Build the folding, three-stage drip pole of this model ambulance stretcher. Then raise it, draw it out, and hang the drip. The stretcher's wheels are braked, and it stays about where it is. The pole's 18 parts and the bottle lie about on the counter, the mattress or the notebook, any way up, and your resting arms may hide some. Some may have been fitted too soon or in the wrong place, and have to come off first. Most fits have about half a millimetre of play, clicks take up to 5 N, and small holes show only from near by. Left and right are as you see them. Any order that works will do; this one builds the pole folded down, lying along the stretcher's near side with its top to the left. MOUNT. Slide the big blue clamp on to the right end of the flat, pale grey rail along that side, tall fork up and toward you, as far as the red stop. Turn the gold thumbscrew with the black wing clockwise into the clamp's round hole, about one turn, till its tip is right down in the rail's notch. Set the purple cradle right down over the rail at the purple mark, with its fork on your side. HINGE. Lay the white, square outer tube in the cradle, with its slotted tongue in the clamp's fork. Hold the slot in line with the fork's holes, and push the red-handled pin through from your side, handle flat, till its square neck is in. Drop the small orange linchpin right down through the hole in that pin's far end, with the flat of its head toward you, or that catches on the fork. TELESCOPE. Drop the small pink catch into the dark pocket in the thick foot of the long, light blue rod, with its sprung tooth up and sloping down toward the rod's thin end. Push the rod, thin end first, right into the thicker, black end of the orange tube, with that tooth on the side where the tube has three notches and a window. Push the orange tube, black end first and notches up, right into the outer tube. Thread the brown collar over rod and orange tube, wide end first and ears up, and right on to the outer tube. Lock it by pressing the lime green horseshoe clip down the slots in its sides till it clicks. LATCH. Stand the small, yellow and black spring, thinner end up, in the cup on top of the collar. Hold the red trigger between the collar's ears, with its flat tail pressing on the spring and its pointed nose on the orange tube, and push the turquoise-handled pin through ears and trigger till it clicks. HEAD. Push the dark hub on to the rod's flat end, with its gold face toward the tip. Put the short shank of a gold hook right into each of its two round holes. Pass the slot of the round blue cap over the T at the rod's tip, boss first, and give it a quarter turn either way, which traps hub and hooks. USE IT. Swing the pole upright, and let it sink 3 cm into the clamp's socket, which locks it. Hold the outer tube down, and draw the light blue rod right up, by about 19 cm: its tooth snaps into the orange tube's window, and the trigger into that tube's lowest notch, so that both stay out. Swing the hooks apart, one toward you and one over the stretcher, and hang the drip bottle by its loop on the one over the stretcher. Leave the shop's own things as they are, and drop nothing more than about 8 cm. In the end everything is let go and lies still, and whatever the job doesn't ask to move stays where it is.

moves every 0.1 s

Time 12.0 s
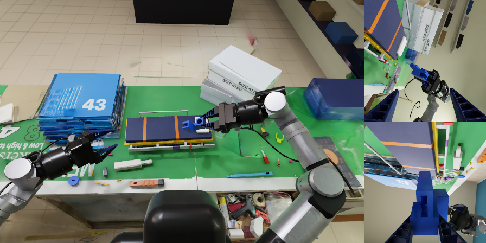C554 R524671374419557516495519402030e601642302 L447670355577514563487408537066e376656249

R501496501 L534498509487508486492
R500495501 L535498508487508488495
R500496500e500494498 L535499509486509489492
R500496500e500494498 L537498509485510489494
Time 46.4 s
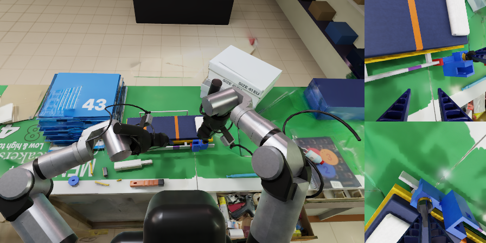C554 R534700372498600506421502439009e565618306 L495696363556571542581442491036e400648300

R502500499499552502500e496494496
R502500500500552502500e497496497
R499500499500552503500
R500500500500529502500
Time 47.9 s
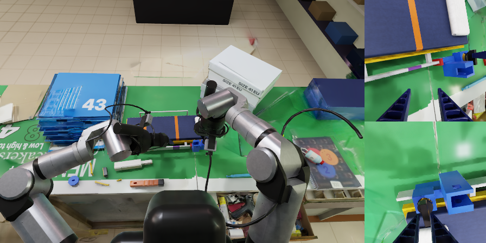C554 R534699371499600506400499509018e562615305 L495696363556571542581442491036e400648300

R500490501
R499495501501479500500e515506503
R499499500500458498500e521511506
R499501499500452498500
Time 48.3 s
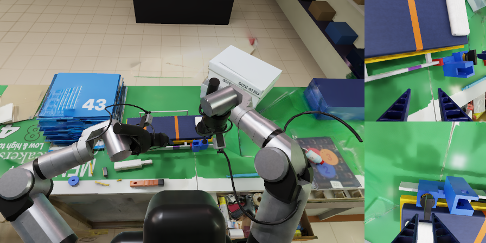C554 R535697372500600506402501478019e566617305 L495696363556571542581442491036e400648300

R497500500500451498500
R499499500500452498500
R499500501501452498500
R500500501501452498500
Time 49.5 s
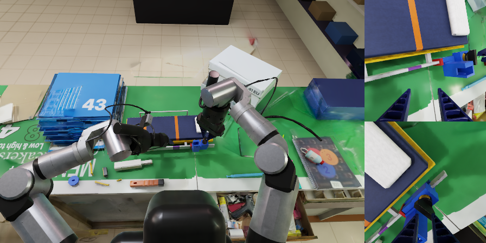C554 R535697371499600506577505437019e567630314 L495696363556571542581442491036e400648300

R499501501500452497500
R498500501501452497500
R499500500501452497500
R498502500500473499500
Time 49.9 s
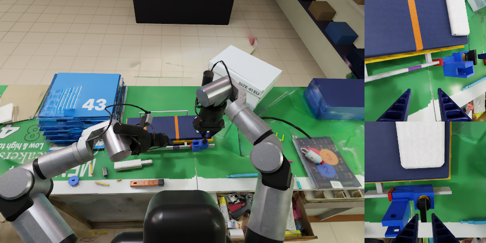C554 R534697372499600506600501508019e564632315 L495696363556571542581442491036e400648300

R499505499499494500500
R500505500
R499505500
R499506501
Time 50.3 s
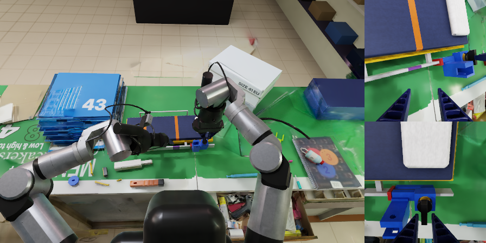C554 R534699372499600506599501510019e564632316 L495696363556571542581442491036e400648300

R500506500
R501505500
R501505500
R501504501
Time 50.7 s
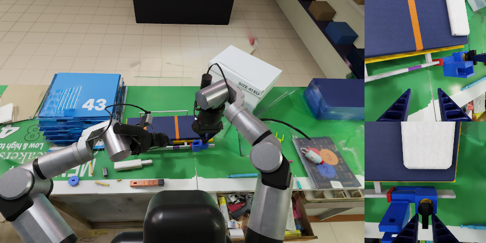C554 R534701371499600506599501511019e565633316 L495696363556571542581442491036e400648300

R501503501500501500490
R501503501500501500490
R501502501500522501495
R501501501500543502500
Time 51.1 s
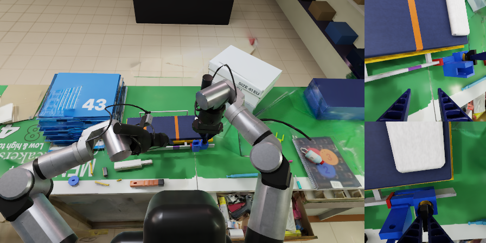C554 R534701372499600506599502488009e565633316 L495696363556571542581442491036e400648300

R501500500500548503500
R501500500500548503500
R501500500499548503500
R501500500499549503500
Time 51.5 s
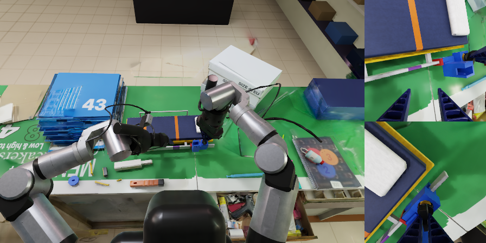C554 R534702372499600506565505424009e568631314 L495696363556571542581442491036e400648300

R501500501500549502500
R501500500500548502500
R500500500499548503500
R500500500499548503500
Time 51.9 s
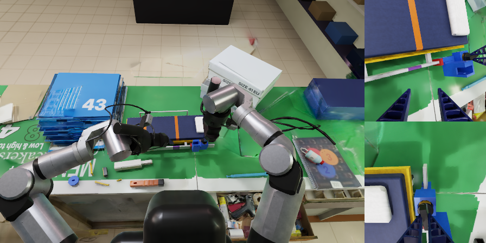C554 R534702372499600505496505400009e571627312 L495696363556571542581442491036e400648300

R501500500500548503500
R501500500500548502500
R501500500500548502500
R500500500500548502500
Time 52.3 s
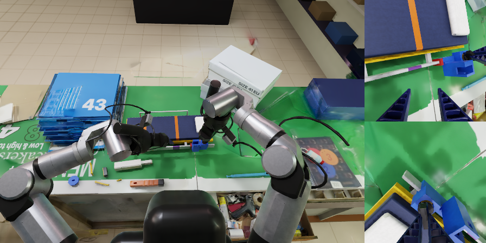C554 R534701372499600506430503429009e571623309 L495696363556571542581442491036e400648300

R500500499499548503500
R501500500499548503500
R501500500500548502500
R500500500500548502500
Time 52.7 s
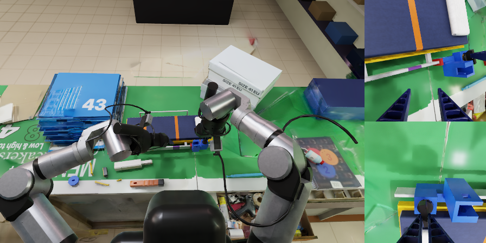C554 R534701372498600506400499495009e568620307 L495696363556571542581442491036e400648300

R500500500500527501500e498500501
R501500501500506500500e503504502
hold
hold
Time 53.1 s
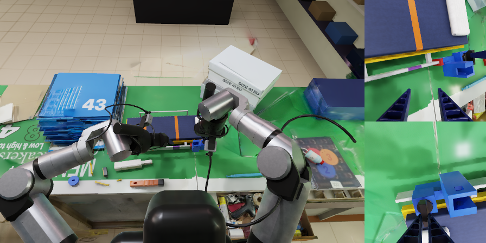C554 R534701372499600506400498509009e568619307 L495696363556571542581442491036e400648300

hold
hold
R500500500500500500506
R500500500500500500506
hold
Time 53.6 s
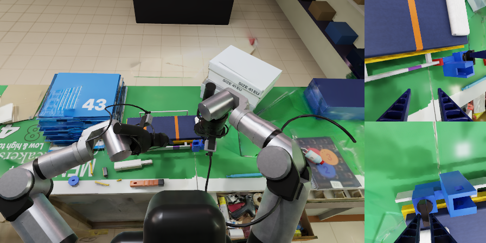C554 R534701372499600506400498509014e568619307 L495696363556571542581442491036e400648300

hold
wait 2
R500494500500500500505
R500488500500500500505
R499491501501479499500
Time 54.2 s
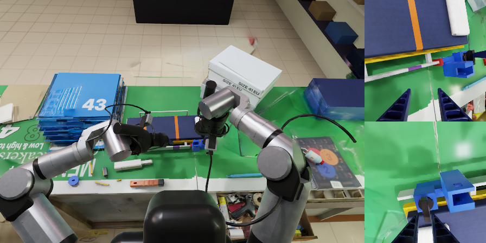C554 R534699372499600506400499503019e568619307 L495696363556571542581442491036e400648300

R499496501501458498500
R500500500500453497500
R499500500500453497500
R499500500501452498500
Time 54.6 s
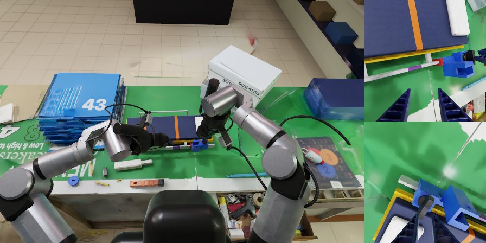C554 R534699372499600506417503445019e570622308 L495696363556571542581442491036e400648300

R500500501501453498500e508514507
R500500501500453498500
R498500500500452498500
R499500501501453497500
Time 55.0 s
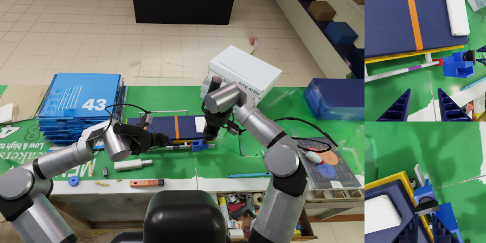C554 R535698372499600506484506401019e572628312 L495696363556571542581442491036e400648300

R498500500501452497500
R499500501500452498500
R499500501500453498500
R499501501501453497500
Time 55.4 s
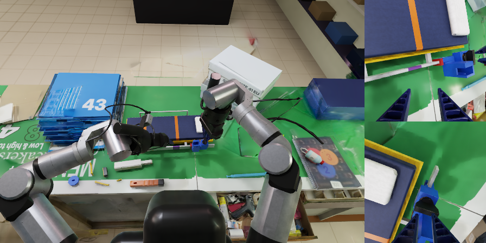C554 R535698372499600506546506411019e570631314 L495696363556571542581442491036e400648300

R498500500501452497500
R498500500500453497500
R499500501500453497500
R499501500501453497500
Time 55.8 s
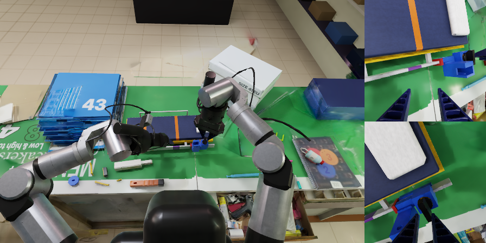C554 R534698372499600506596503473019e566633316 L495696363556571542581442491036e400648300

R499500500501452498500
R499502499500472499500
R499504500500494499500
R500505500
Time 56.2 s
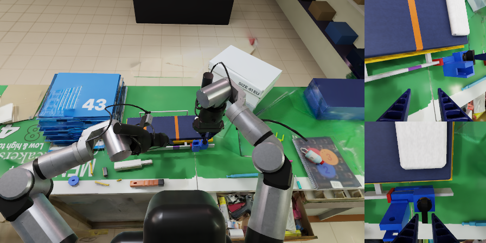C554 R534699372499600506600501505019e566634316 L495696363556571542581442491036e400648300

R499506500
R500506500
R501506501
R501505501
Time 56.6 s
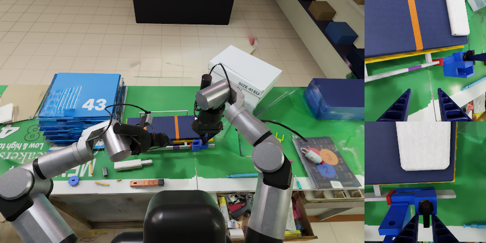C554 R534701372499600506600501506019e566635317 L495696363556571542581442491036e400648300

R501505500
R500504500
R501503500500500500490
R501503501500500500490e498496499
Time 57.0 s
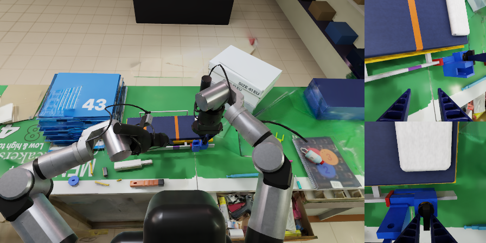C554 R534703372498600506600501506012e566635317 L495696363556571542581442491036e400648300

R501502501500521501495e499495498
R501500501500542501500
R501500500499548503500
R501500500500547503500
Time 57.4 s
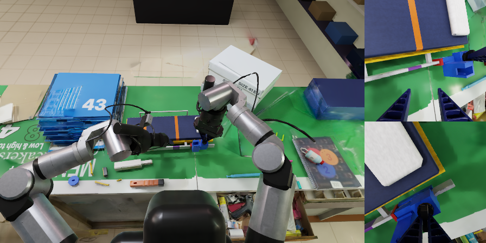C554 R534703372499600506586504449009e567633316 L495696363556571542581442491036e400648300

R501500501500547502500
R500500500499547502500
R500500500500547503500
R500500500500547503500
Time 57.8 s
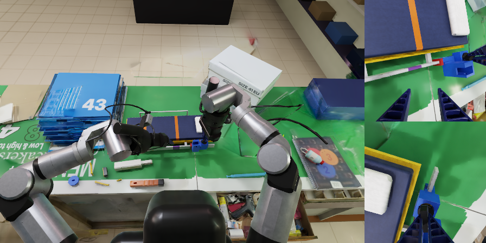C554 R534703372499600506531506405010e570630314 L495696363556571542581442491036e400648300

R500500499500526502500
R500499500500506500500
hold
hold
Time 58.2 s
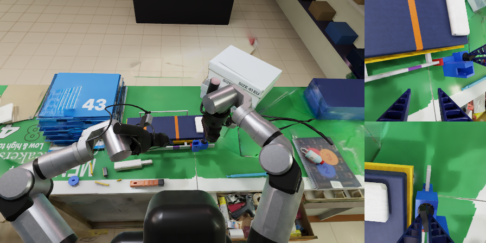C554 R534703372499600506517506402010e571629313 L495696363556571542581442491036e400648300

hold
hold
R500500500500500500510
R500500500500500500510
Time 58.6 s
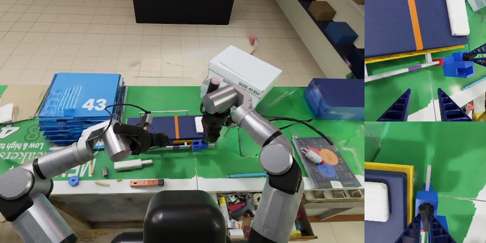C554 R534703372499600506517506402016e571629313 L495696363556571542581442491036e400648300

R500500500500500500506
hold
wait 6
R500490499 L487503495499495501500
R500480499 L474505489497491503500
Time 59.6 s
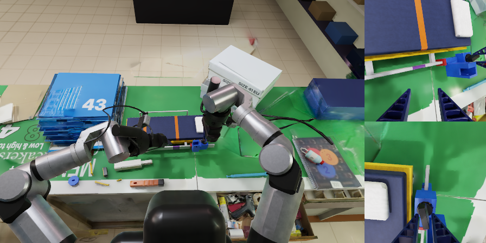C554 R535700372499600505517505402019e570629313 L491697362553572544581442496036e398647297

R500477500 L457510481495487505500
R499480499 L445512477494483506500
R499489499 L437515476493480507500
R498496500 L437515478493480508500
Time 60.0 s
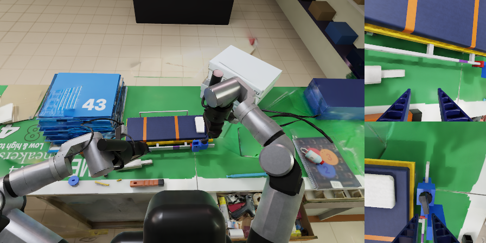C554 R535694371499600506517506402019e569627312 L472700355538579549584449519036e390643286

L436515481493480508500e482500469
L436514484493479507500e485502471
L434514488493478507500
L433514491493479507500
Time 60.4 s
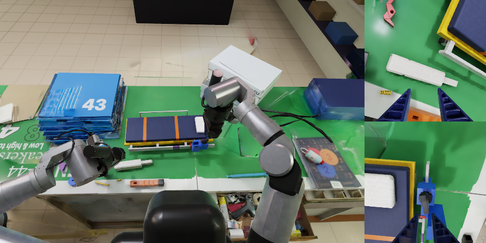C554 R534694371499600506517506402019e569627312 L441707348510587547577463552036e384642273

L433515494493479507500
L432515497493477507500
L432514500492477507495
L431514503492478507500
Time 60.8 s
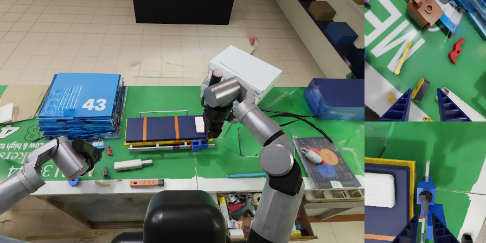C554 R534694371499600506517506402019e569627312 L413712347487592537559477577033e382642270

L431514507493478507500
Re503504502 L433515508493478507500
Re503505502 L436514511493478506500e502521521
L439513513493479506500e505524526
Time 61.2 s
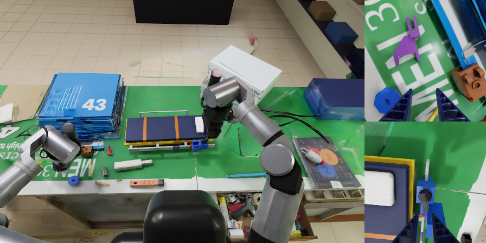C554 R534694371499600506518506402019e570628312 L386718350469593521535490593032e383647276

R502500501 L450511512495483504500
L458508511496486504500
L469506509497490503500
L479505507498492502500
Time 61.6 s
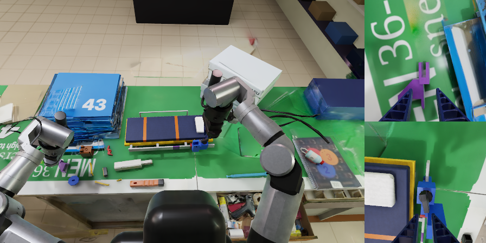C554 R534694371499600506517506402019e570628312 L372721354462592511520496598032e386653284

L488502503499496501500
L497501501
hold
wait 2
L497507500
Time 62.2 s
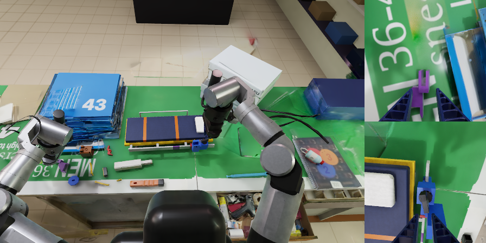C554 R534694371499600506517506402019e570628312 L369721355460591509516498599032e387653285

L495513500499501500500
L495516499
L496513500499501500500
L497507500
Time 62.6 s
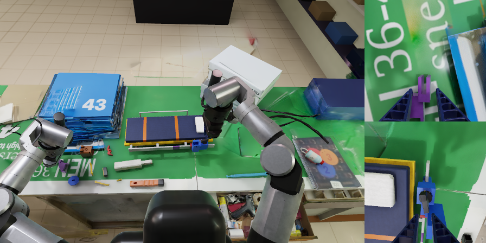C554 R534694371499600506517506402019e570628312 L367726355461592508518499598032e387655286

L497506500
L497506501
L497507500
L497507500
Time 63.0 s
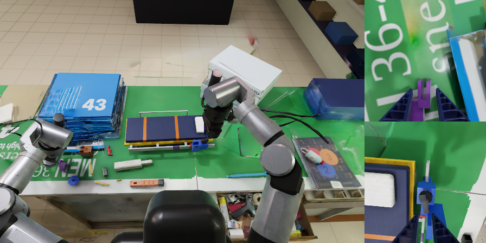C554 R534694371499600506517506402019e570628312 L366728355461592508518498598032e387656286

L497507500
L498506500
L498504500
L499503500500501500468
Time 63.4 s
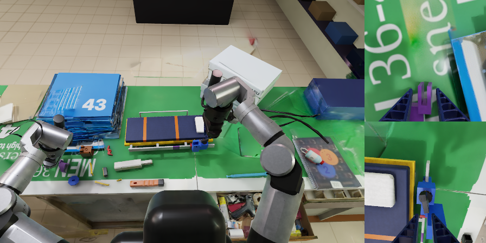C554 R534694371499600506517506402019e570628312 L365730356461592508518499598025e387657286

L499502500500501500468
L500501500500500500482
L500501500500500500487
L500501500500500500487
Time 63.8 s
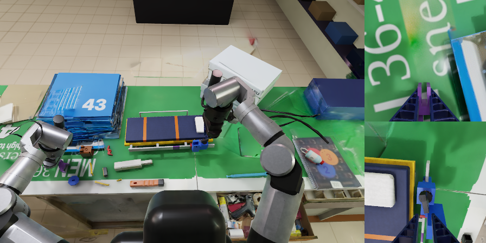C554 R534694371499600506517506402019e570627312 L365730356461592509518498598015e387657286

L500500500500500500487
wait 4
R494491500502495500500 L501489500
R488482499504490500500 L502478500
R476469497508481501500 L515474501500499495490
R469463495511474501500 L528478501500498491490
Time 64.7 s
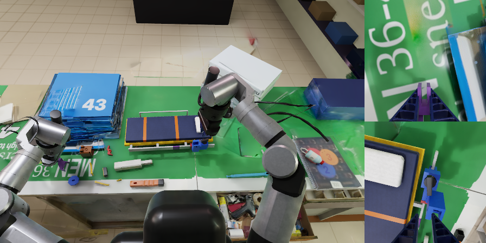C554 R528686371497599513536513408019e569624310 L369724355465593507517499599015e387654286

R465462492513471500500 L543476502500497487490
R465465490514471500500 L555474502499497484490
R464471487514470499505 L561472503500497482490
R464475485515470499505 L561472502500497482490
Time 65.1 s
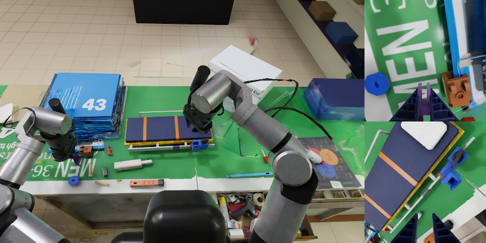C554 R514672367488595530570529435022e570618305 L392714355488599505511497599015e390652289

R464482481515471499500 L561473502499497482490
R466486480515471499500 L562474502499496481490
R468493477515472498500 L562476502499496481490
R469497476516473497500 L562476501499497481490
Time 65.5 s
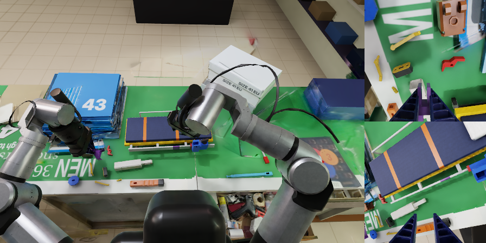C554 R501667359475587543589538475023e575615301 L418704355515599503505497600015e393651293

R474502476513477497500 L563477501499497481490
R479505479511481498500 L562478501499497481490
R486505485508486498500 L564479501499497481490
R489505487505489498500 L564481500499497481490e503501503
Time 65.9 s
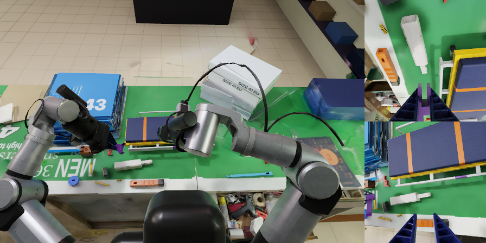C554 R493669352466581547593537503023e578615299 L444695356542591503498498600015e395652296

R494502493503495499500 L565482500499497481490e502504503
R498501497 L563484499499497482490
L562486499499497482490
L558487499499497483490
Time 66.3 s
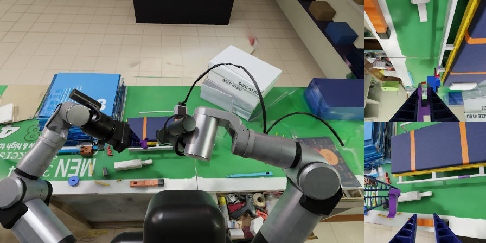C554 R492669351466581548593536506023e578614299 L470689357564576505492501600015e396655297

L549489498499498485490
L541491498499499488490
L529494498499499491490
L522495498500499493490
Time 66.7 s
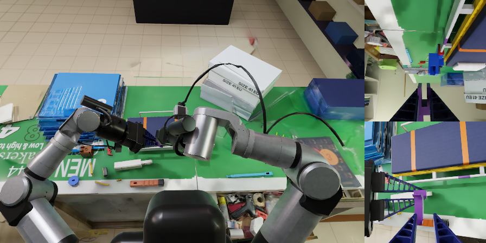C554 R492669351465581548593536506023e578614299 L485686357576565506489504599015e397659299

L511498499500500497490
L504499498e502505502
hold
hold
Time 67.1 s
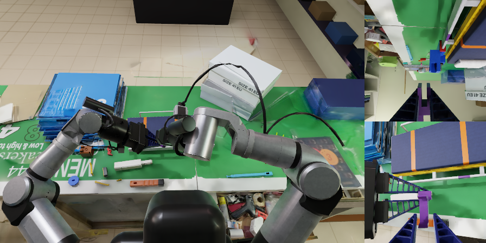C554 R492669351465581548593536506023e578614299 L487685356577564505490504599015e398661299

hold
hold
R498503501
R497505502
R496507503
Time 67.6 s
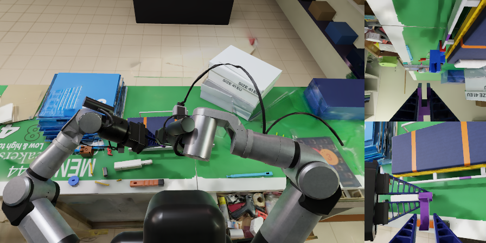C554 R491670351465580548593536507023e577615299 L487685356577564505490504599015e398661299

R497507503500499499500
R497507502
R497506502
R498505502
